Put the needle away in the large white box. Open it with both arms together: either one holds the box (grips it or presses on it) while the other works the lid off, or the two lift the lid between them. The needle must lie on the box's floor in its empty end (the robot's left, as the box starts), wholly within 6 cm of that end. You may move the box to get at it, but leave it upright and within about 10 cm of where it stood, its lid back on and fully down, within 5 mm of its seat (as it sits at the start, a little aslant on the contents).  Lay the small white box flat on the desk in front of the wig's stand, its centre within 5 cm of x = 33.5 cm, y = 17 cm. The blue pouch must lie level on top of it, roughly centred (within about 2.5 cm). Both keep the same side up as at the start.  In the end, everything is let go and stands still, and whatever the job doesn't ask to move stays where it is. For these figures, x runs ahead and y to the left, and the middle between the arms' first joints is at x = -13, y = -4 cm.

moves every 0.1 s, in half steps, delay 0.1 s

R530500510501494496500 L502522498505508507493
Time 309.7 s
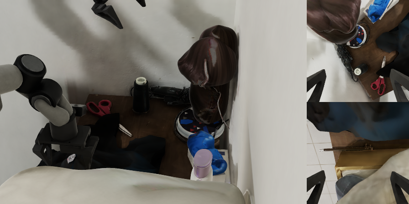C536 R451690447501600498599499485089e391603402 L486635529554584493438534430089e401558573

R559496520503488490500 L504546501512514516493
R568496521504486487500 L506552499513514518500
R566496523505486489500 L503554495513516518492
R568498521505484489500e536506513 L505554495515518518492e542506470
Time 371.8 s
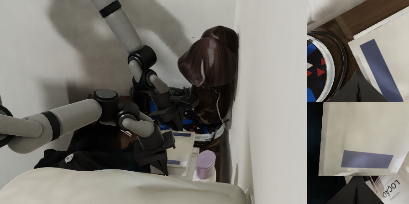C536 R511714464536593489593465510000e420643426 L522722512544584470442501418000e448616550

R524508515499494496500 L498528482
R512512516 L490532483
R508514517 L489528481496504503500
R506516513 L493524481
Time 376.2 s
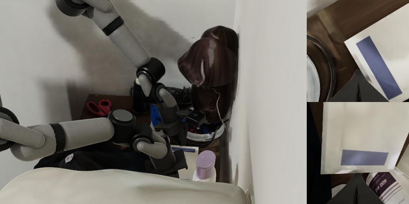C536 R514722461531595499594469511000e420646427 L522729507534589471440498420000e448623540

R501462476 L511462533508498497500
R500488472496506501500 L511488537508496497500
R496506474496506503500 L505504536506496499500
R495508477496506503500 L503508534506496499500
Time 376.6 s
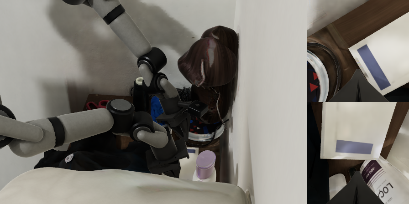C536 R515716460533595498594468511000e420643425 L523722507536589471439499421000e449618542

R495508477496506503500 L503508534506496499500
R495508477496506503500 L502508532506496499500
R498506484 L501506522
R499504490 L500504512
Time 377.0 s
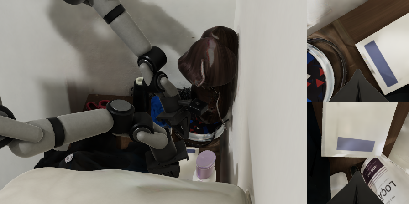C536 R515716459532595497594468510000e420643425 L523723511537589474440501420000e449618543

R499504492 L501502506
R499502494 L501502504
R499502496
hold
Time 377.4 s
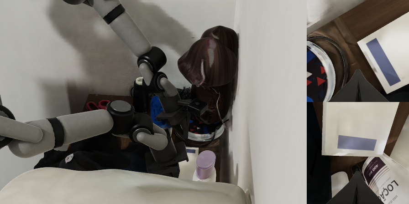C536 R515716458532595497595469509000e420643424 L523723511537589474440501420000e448617544

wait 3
R479466507500500500514 L469478496500500500514
R459434514500500500509 L436458491500500500509
R450426519508502503540 L445448496505508503525
R453432513517508504540 L479444507512512500518
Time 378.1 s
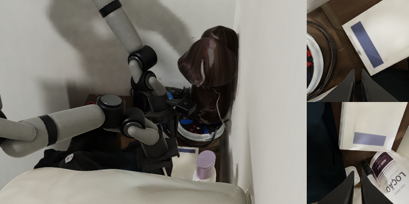C536 R507709461529596498595471508020e416640420 L512719509533591474439500421016e448611548

R456452504515510506529 L491454511512512500511
R444452506517512510540 L479456507515518504522
R428446516524512513540 L471452510519524507521
R455460512515506506530 L475446510519524507532
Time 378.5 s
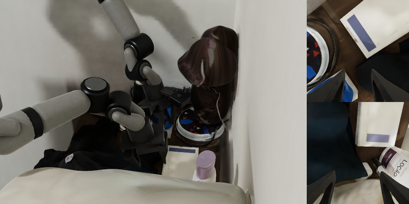C536 R495698463523597510597478495078e412636413 L508711513528594482430507429047e446601549

R486488498502502502512 L483448506515520504522
L482462504511516505512
L488478500506510503500e495486511
L492482501505508503522e498492512
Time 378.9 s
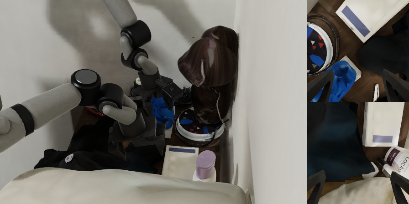C536 R494696462523597511597478494089e409634411 L504704515524596488423512438068e444594549

L492482501505508503521
L486484504506508503512
L492482499504508501500
L494484499504508501500
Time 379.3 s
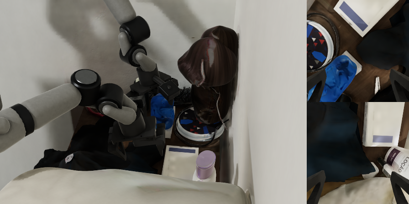C536 R494696462522597511597478494089e409634411 L503702515522597490420512441089e444592550

L492488501505506503500
L492488499505506503500e497494508
L492486497502508502500e497494510
L495488495
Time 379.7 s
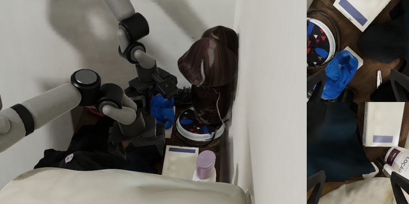C536 R494696462522597511597478494089e409634411 L502699516521598493418513445089e443590550

L496496499
L500496498
L499496496
L499496496
L499496496
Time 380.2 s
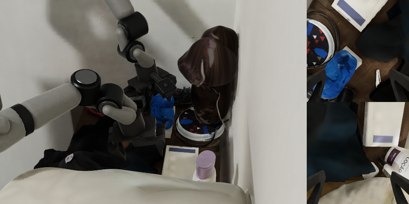C536 R494696462522597511597478494089e409634411 L501699516520598493417513445089e443590551

L499496496
hold
hold
hold
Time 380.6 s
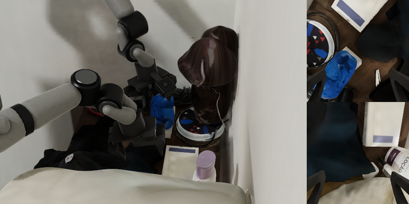C536 R494696462522597511597478494089e409634411 L501699516520598492417513445089e443590551

hold
hold
hold
hold
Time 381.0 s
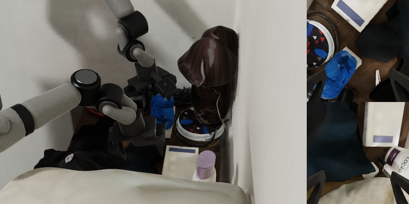C536 R494696462522597511597478494089e409634411 L501699516520598492417513445089e443590551

hold
hold
hold
hold
